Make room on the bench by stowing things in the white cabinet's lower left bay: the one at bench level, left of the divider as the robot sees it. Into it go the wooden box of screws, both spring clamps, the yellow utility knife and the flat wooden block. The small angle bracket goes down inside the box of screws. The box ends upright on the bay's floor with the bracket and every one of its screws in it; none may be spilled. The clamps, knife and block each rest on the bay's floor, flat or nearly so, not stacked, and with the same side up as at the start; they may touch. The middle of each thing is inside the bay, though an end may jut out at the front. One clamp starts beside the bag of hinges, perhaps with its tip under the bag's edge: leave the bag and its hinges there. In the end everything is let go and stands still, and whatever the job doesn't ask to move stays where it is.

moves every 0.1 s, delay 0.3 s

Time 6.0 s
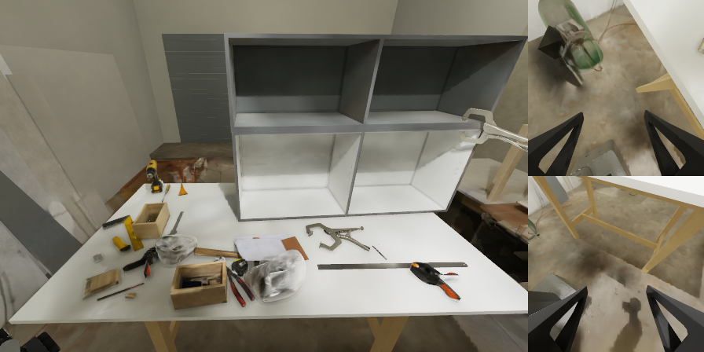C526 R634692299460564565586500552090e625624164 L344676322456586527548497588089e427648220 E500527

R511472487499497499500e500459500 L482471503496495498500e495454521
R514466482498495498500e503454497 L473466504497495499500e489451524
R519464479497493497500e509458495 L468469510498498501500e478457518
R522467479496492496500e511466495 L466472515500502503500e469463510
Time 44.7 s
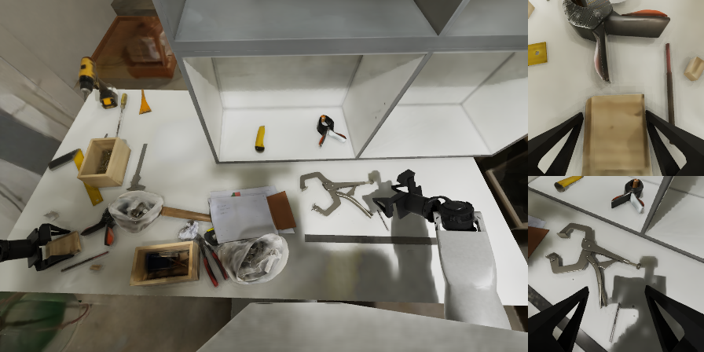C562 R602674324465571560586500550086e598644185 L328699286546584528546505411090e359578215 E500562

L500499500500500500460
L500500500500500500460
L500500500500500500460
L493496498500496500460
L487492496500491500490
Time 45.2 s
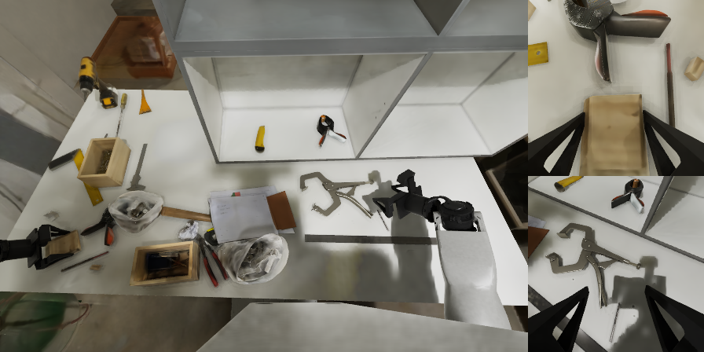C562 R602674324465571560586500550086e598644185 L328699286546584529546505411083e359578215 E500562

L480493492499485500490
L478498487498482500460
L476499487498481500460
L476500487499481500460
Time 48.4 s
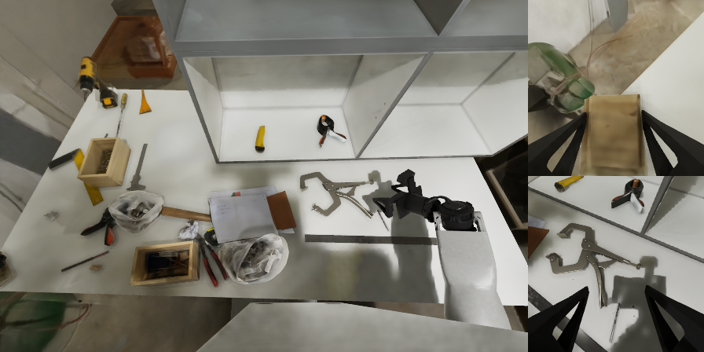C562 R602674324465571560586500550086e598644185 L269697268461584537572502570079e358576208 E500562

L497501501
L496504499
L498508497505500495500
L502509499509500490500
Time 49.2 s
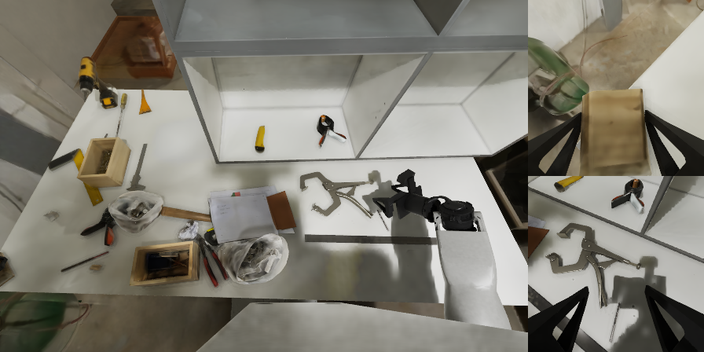C562 R602674324465571560586500550086e598644185 L268700265468584543573493568089e361583208 E500562

L500499502501500500460
L501499502501500500460
L501499501500500500460
L501499499500500500460
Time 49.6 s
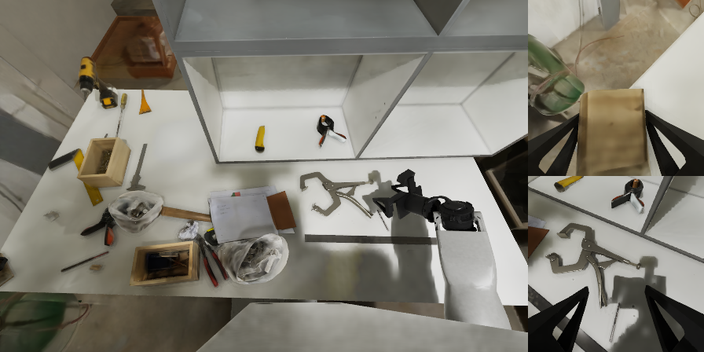C562 R602674324465571560586500550086e598644185 L268701265470584545572488569089e362586208 E500562

L500494501500500500460
L500489500
L501478500
L498467499
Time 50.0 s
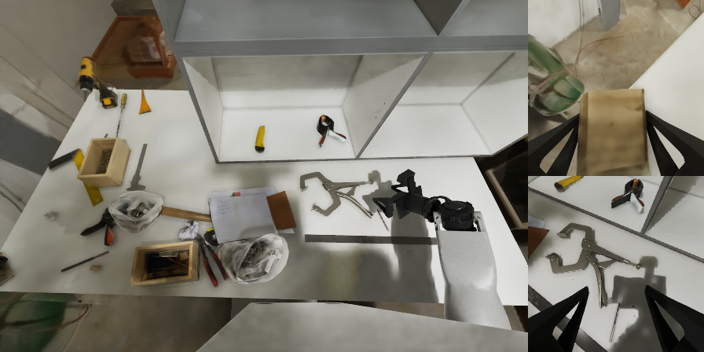C562 R602674324465571560586500550086e598644185 L268701266470584545571488569088e362585208 E500562

L495468498
L492476499
L495488499
L501497499
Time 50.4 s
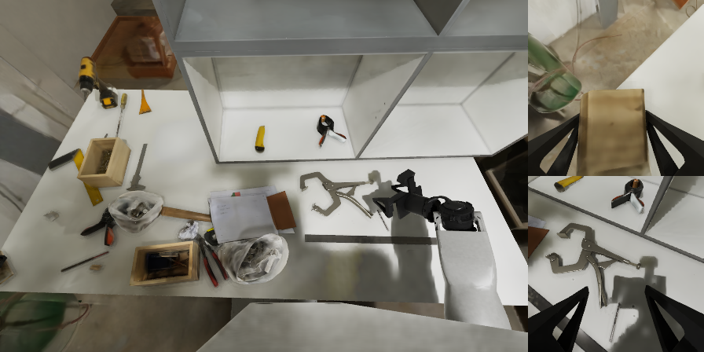C562 R602674324465571560586500550086e598644185 L271695266472585545571486569088e359576206 E500562

L502502498
hold
hold
L499498499
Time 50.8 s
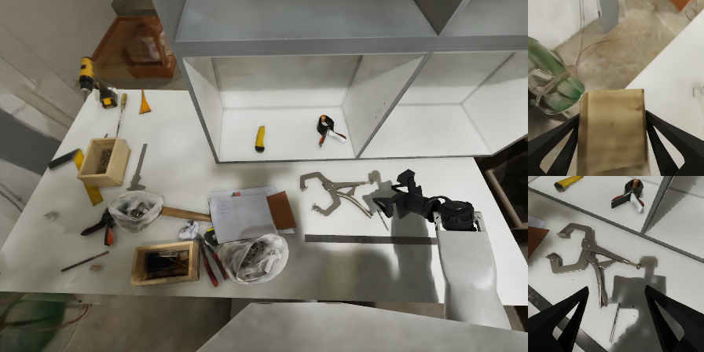C562 R602674324465571560586500550086e598644185 L268689266471584545571488569088e357570206 E500562

L499498500
hold
L511495509501504500490
L523491519500508500490
L527490522500509499490
L523485523500509500490
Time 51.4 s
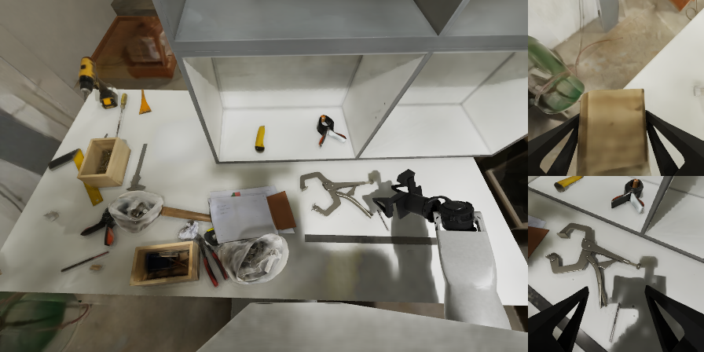C562 R602674324465571560586500550086e598644185 L269690266471584546572488569088e357570206 E500562

L523486523500510501490
L517490515500507500490
L518491515500507500490
L522490519500508501490
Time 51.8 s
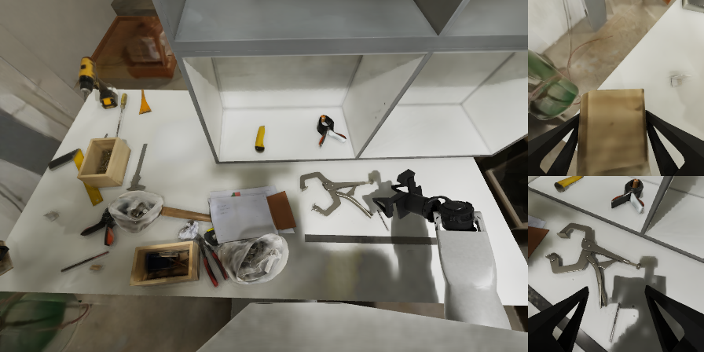C562 R602674324465571560586500550086e598644185 L279688274477584549579487560088e355563208 E500562

L519493516500506500490
L517490517500506500490
L521489520500509500490
L518490517500507500490
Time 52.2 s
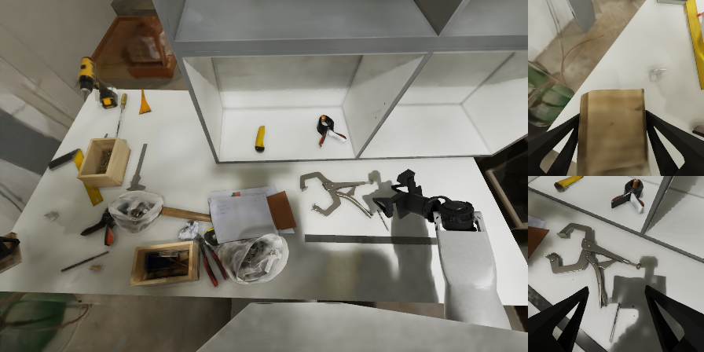C562 R602674324465571560586500550086e598644185 L288685280482584551585487552088e355557209 E500562

L518489520501506500490
L522489521500508500490
L518491516500507500490
L519489519501507500490
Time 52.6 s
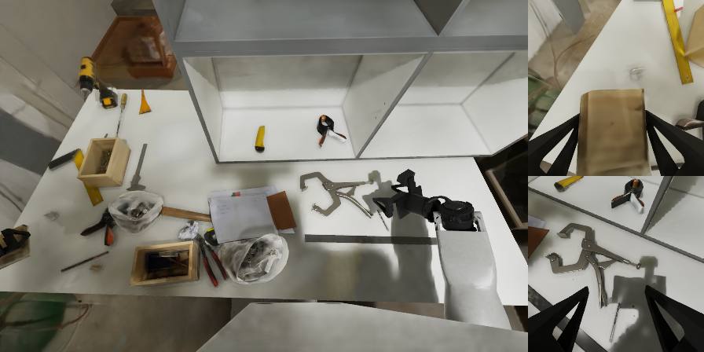C562 R602674324465571560586500550086e598644185 L295683286487585552589487544088e354554210 E500562

L523489520500508500490
L518491516500506500490
L519490519501506500490
L523490520500508500490
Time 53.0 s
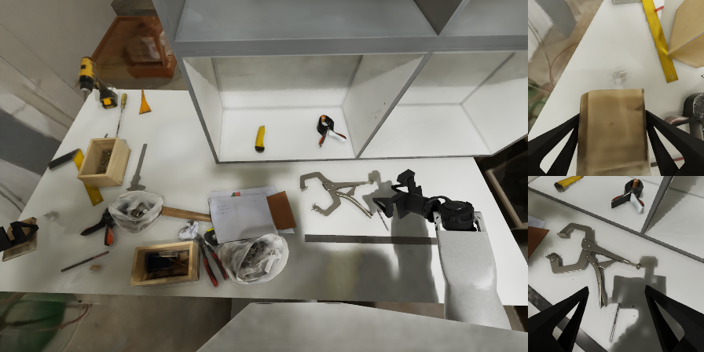C562 R602674324465571560586500550086e598644185 L302680292492585552593487535088e354551211 E500562

L518492515500506500490
L521490518501506500490
L525490518500507500490
L519492513500505500490
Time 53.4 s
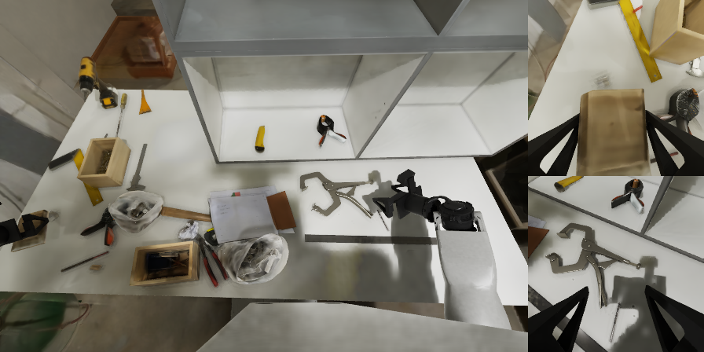C562 R602674324465571560586500550086e598644185 L310678298497585553596487526088e354549212 E500562

L522491516501505500490
L526492516500507500490
L521494512500505500490
L523492514501504499490
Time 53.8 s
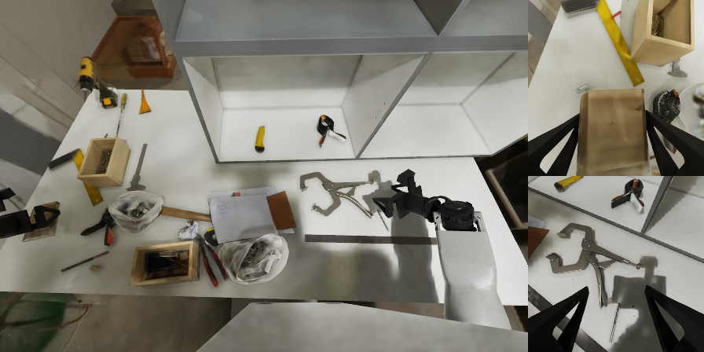C562 R602674324465571560586500550086e598644185 L319675304501584554597487519088e354547213 E500562

L528493513500505500490
L521494510500505500490
L524493512501504500490
L527494511500504501490
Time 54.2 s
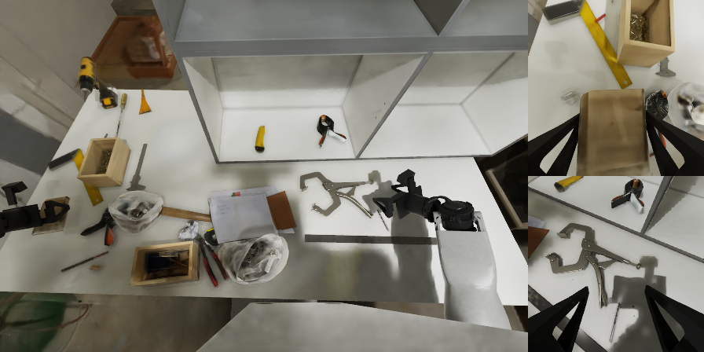C562 R602674324465571560586500550086e598644185 L327673309504584554598487512088e354546213 E500562

L537493513500506500490
L540493514500505499490
L537494511500503500490
L538495509500504500490
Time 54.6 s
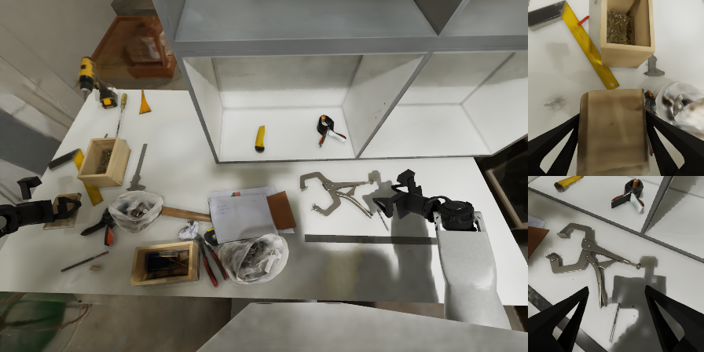C562 R602674324465571560586500550086e598644185 L337672313507584553599488506088e354545214 E500562

L539496508500504500490
L538496508
L540497507501502499490
L541497506
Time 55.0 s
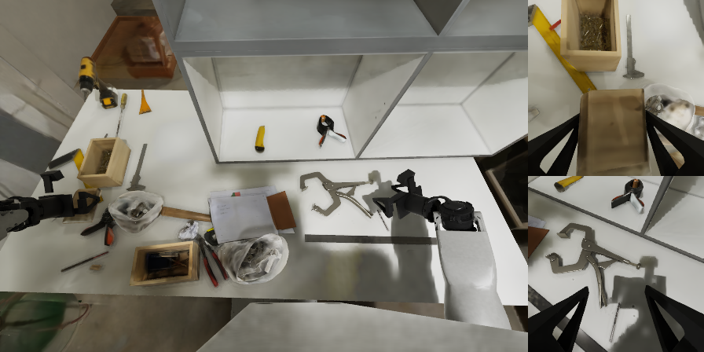C562 R602674324465571560586500550086e598644185 L352671316510584553599487502088e354545214 E500562

L541498505500502499490
L541498506
L541497507500502500490
L541497506
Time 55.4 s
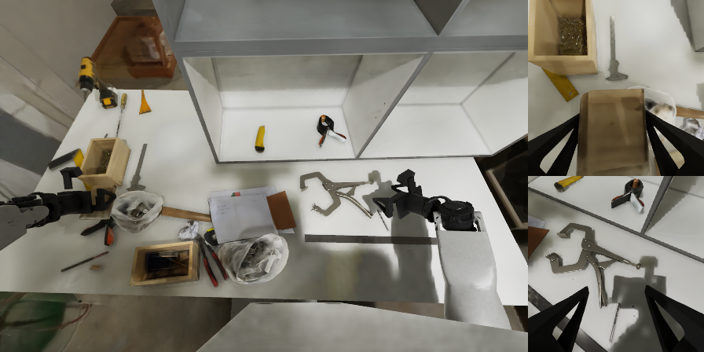C562 R602674324465571560586500550086e598644185 L366670319510584553599488500088e354546214 E500562

L542497505501503499490
L541498506501503499490
L540498506
L541498506500502499490
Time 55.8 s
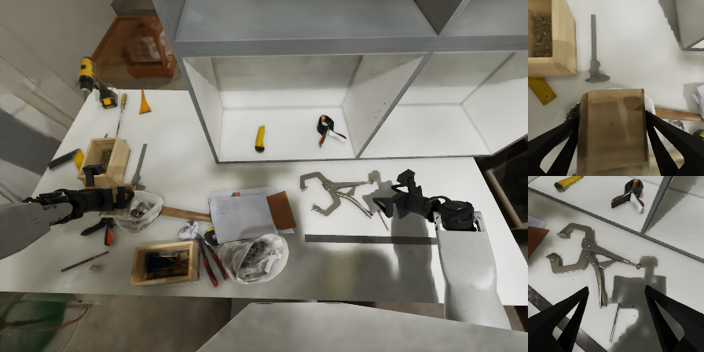C562 R602674324465571560586500550086e598644185 L381670320511585552599488498088e354551214 E500562

L543498506500503499490
L541498506
L542498507501502499490
L542498506501503499490
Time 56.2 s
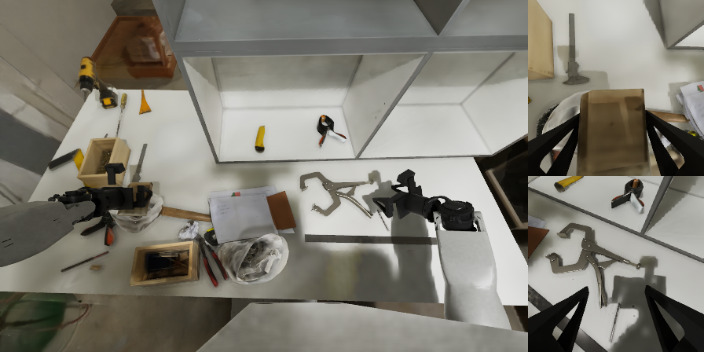C562 R602674324465571560586500550086e598644185 L395670322512585551599488496088e355559214 E500562

L542498507501503499490
L542498507501503499490e511538498
L542498507e513540498
L543501504501502498490
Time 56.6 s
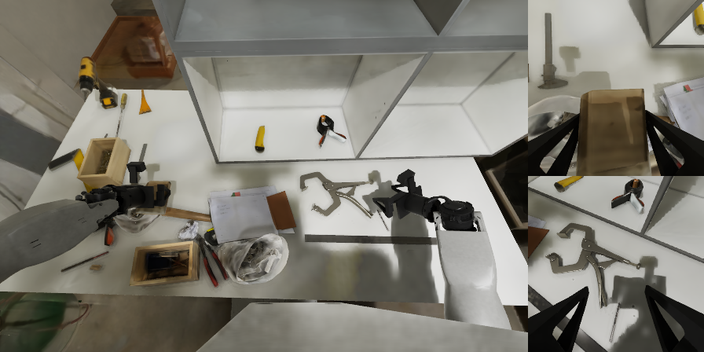C562 R602674324465571560586500550086e598644185 L410671323514585551599488493088e357570214 E500562

L544507497499503498490
L542502503500503499490
L541497508501503500490
L541495510502503499490
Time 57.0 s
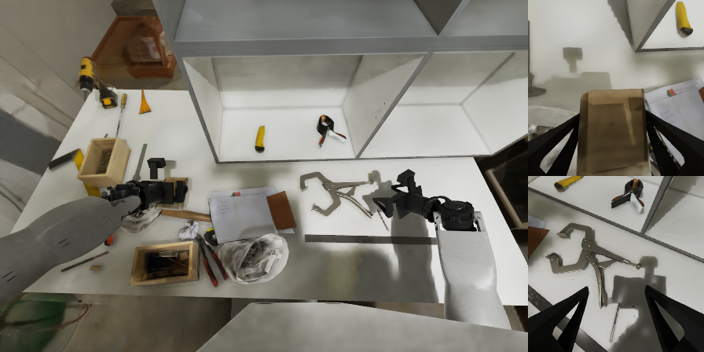C562 R602674324465571560586500550086e598644185 L425671326515585551599488490088e361584214 E500562

L542498507501503499490
L542501505500503499490
L542500506501503499490
L542498507502503499490
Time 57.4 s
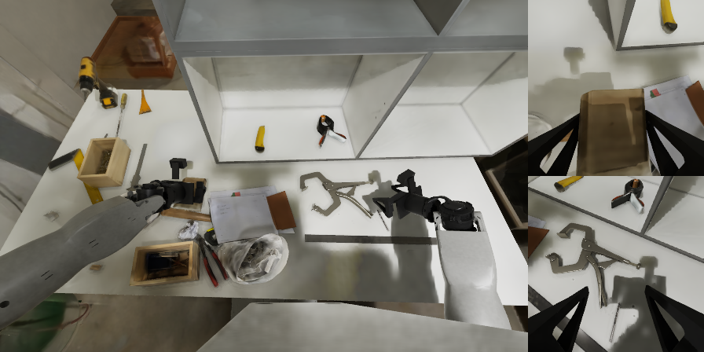C562 R602674324465571560586500550086e598644185 L439673327517585551598488487088e368597216 E500562

L541498507501503499490
L542498506501504499490
L541499507501504499490
L539499507501503500490
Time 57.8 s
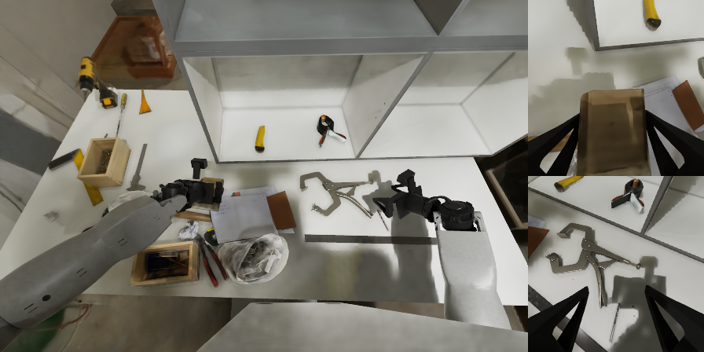C562 R602674324465571560586500550086e598644185 L454675328519585550598488484088e375608220 E500562

L539500507501503500490
L540499507501503499490
L540500507501503499490
L539499507501503500490e522513521
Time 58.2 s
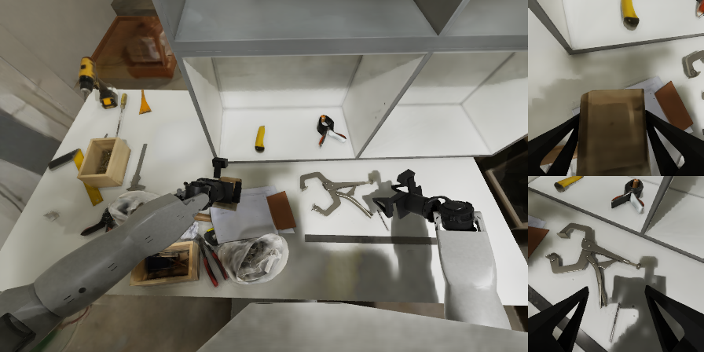C562 R602674324465571560586500550086e598644185 L469676330521585549597488479088e384618224 E500562

L540500508e522511524
L539498512501502500490
L536497516501502499490
L537498517
